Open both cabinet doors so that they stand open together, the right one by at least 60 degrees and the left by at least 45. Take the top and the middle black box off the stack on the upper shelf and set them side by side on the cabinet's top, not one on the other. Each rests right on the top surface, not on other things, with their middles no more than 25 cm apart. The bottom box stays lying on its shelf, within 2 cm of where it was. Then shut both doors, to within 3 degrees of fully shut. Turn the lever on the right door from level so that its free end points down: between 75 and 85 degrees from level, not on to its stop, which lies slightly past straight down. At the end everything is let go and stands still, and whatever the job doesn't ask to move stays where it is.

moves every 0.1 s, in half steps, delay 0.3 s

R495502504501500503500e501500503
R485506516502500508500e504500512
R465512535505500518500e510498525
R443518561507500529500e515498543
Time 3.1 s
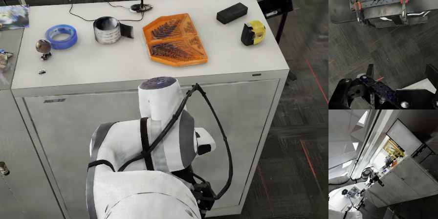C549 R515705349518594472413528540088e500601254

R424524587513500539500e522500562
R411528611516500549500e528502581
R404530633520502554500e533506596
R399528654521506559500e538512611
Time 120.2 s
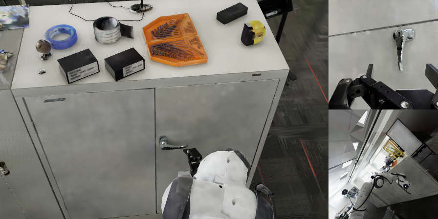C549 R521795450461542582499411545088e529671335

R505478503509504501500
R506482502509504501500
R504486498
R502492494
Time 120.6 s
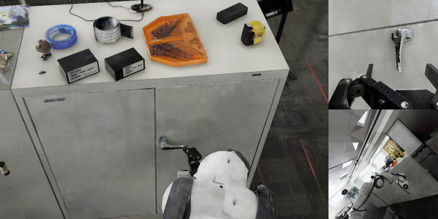C549 R520794450462540583499410543088e529671334

R498496492
R495496492
R496496495
R497498498
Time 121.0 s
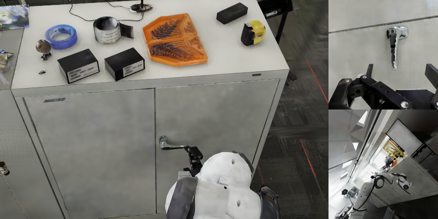C549 R521793451463537585500408540088e530671334

hold
hold
hold
hold
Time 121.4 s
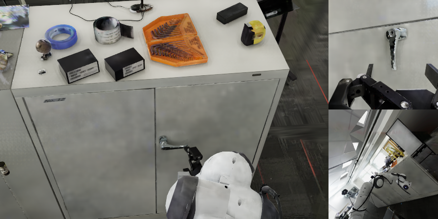C549 R521792450463537585501408540088e530670334

R490512522501498498466
R480522545503498499466
R472532565506498499469
R466544581506498499479
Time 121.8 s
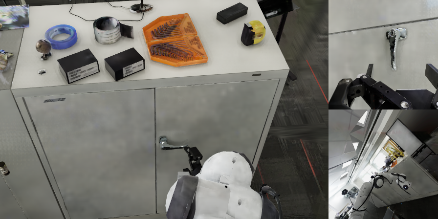C549 R521792450463537585501408540086e530670334

R472550575503500499489
R481552566
R492548557
R497542553
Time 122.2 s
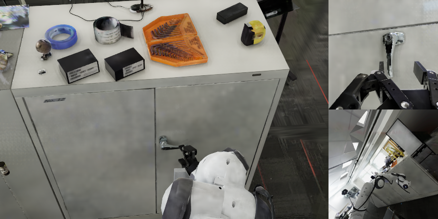C549 R516792456461534586499407537054e528674335

R499538549
R497538548
R498534537494502498466
R500532526495500497466
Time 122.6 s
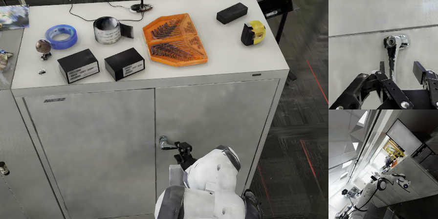C549 R514795462461533586500407536053e525682336

R502530518495500497469
R506526513495500497480
R507524512494500498489
R506514516
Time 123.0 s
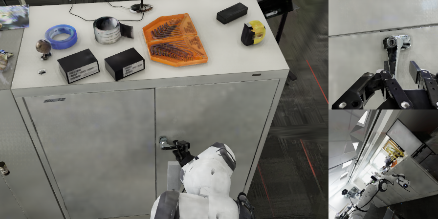C549 R512797466462533587500406535035e523688337

R505508515
R502502516
R502502511
R500500507
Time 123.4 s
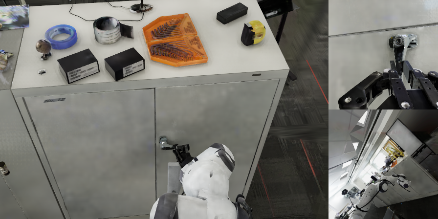C549 R513800466462535586500407537020e522690337

hold
hold
R503498499
R501504498492506512500
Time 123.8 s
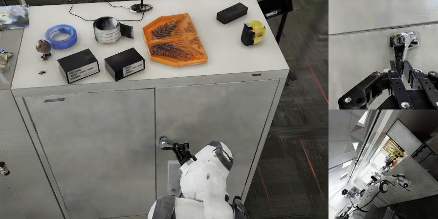C549 R513800468462535586499407538020e521692336

R501510498486510525500
R498516499480516535500
R496520499478518538500
R494526498475522538500
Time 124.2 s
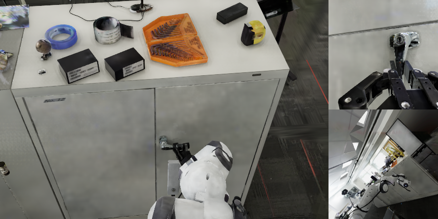C549 R513800468462536586502408539020e521693336

R491530496475524538500
R489534495475526538500
R486534493475526538500
R483534493475526538500
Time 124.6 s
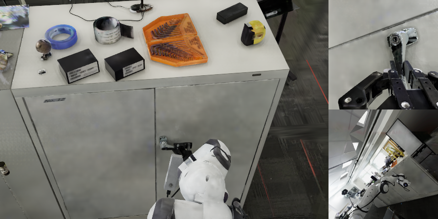C549 R513801468463538585520414547020e521694336

R480534494475528538500
R476532494476528540500
R474530492476530540500
R471528493478530541500
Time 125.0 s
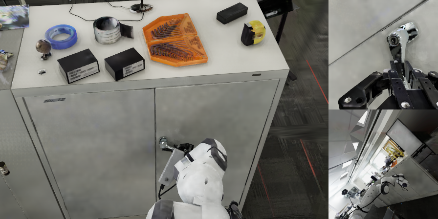C549 R512804469467541585541426553020e520696336

R468524494478530541500
R467522495480532542500
R466518497482532543500
R465514499483532544500e474514500
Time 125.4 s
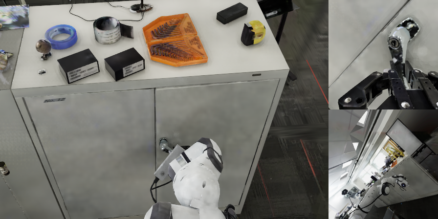C549 R511808468471546584563443553020e518700336

R464510500485532545500e477512499
R468506501490522534500
R474502500495514523480
R480498501498508513480
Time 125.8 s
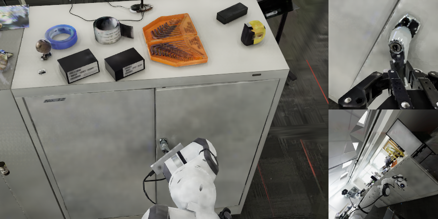C549 R508811468474549583580462547020e516702335

R483496501499506509480
R489492502500504507482
R492490505500504507483
R495490504500504507483
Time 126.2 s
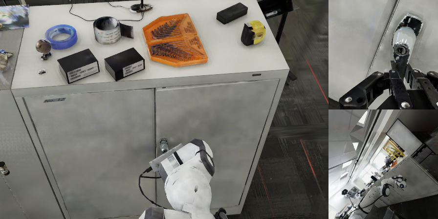C549 R506812467475550583585471543017e514704335

R495490504501502506483
R495490504
R495490504
R497490505
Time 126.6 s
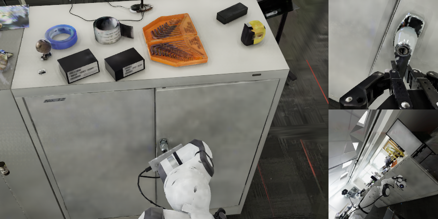C549 R505812467475550583587473542017e514704335

R497490505
R491492506498506513490
R485492509495512523490
R486492510495512523490
R489492510497508515490
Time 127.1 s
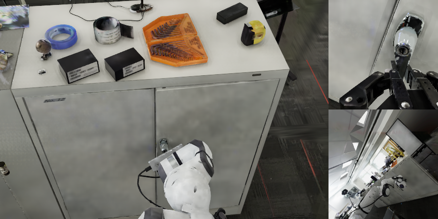C549 R505812467475550583587474541017e514704335

R493490510500504507490
R495490511
R497490512
R497490512
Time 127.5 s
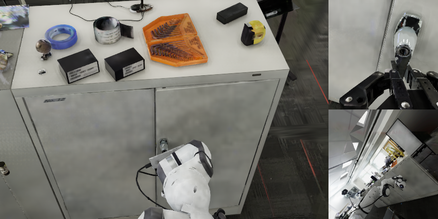C549 R504813467475550583592484537016e513704335

R498490511
R498490511
R498490511
R497490508
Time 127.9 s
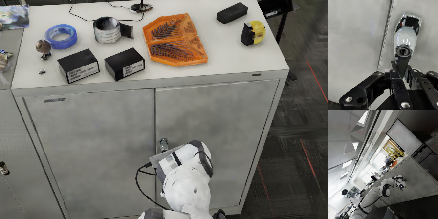C549 R504813467475550583592486536016e513704335

R497490508
R498490506
R498490506
R499496502
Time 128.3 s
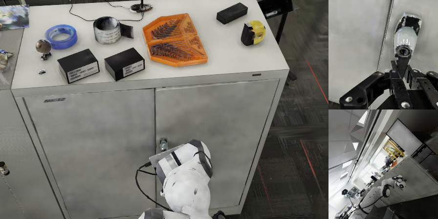C549 R504813467475550583592486536016e513705335

R501500498500500500490
R501500498500500500516
R501500498500500500516
R501500498500500500516
R507518486497500498508
R511538472492500497500
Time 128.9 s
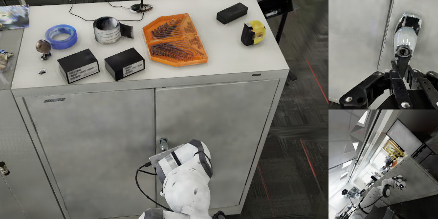C549 R503811468475549584592486536020e513705335

R515546467492500497500
R513542470492500497500
R510528478
R505512489
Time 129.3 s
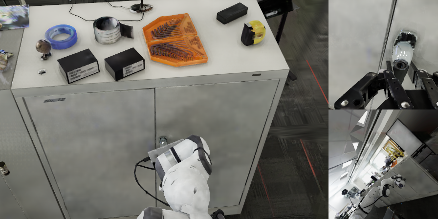C549 R502807471475547585592486535032e513704335

R502500497
R502494501
R501494496500500500540
R502494489500500500540
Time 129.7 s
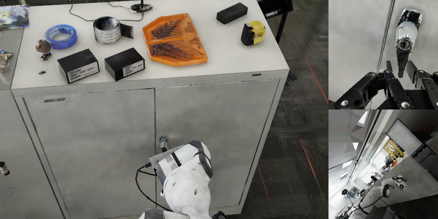C549 R504813467475550583592486536032e513705335

R502494475500500500539
R503492466502500501529
R505480448501498503520
R508470436502496504511e550386511
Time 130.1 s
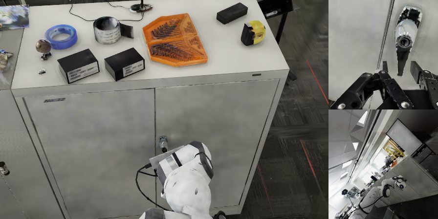C549 R504814466476550583592485536049e514704335

R519440427501490506500e563358506
R528414418498486506500
R535394413497482505500
R538382410497478505500
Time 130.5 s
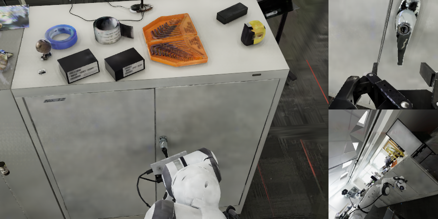C549 R506814460476550583592485536074e520696336

R518406428498482506500
R498434448499488509500
R478462469499492509500
R468478484501492510500
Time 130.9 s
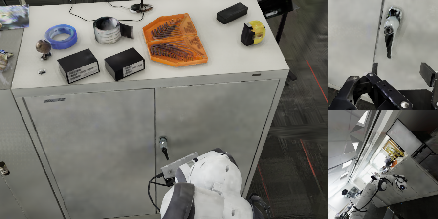C549 R513805452472551581590485541074e528681336

R468484494502494508500
R476484501503496507500
R487486506501498506500
R494488506
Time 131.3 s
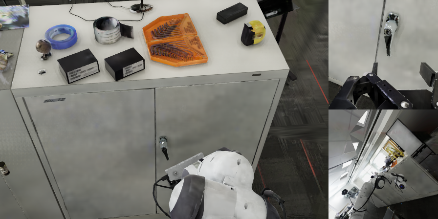C549 R516799446469552579589486544074e532671333

R498492506
R501498503
hold
hold
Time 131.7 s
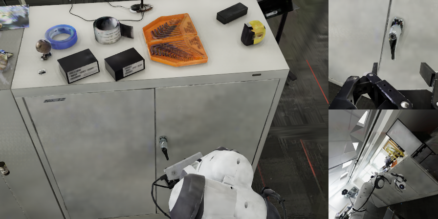C549 R512797445465550579588489546074e532669333

hold
hold
hold
hold
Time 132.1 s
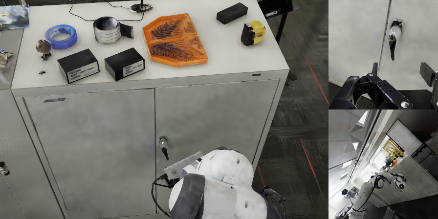C549 R512797446465550579588489546074e532669333

hold
hold
hold
hold
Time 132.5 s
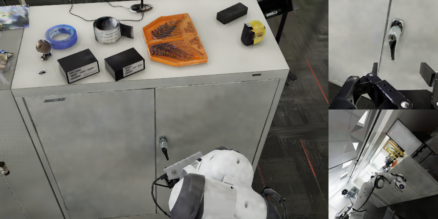C549 R512797446465550579588489546074e532669333

hold
hold
hold
hold
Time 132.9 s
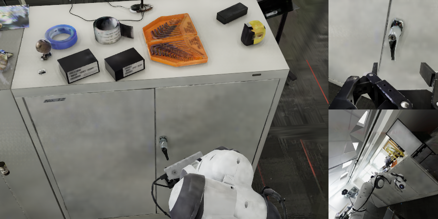C549 R512797446465550579588489546074e532669333

hold
hold
hold
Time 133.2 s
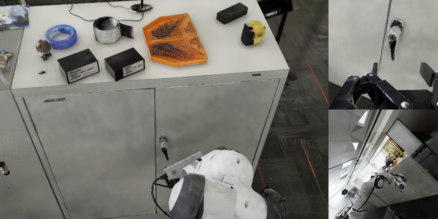C549 R512797446465550579588489546074e532669333

hold
R502500504
R502500504
R502500504
R502500504
R501500503
done
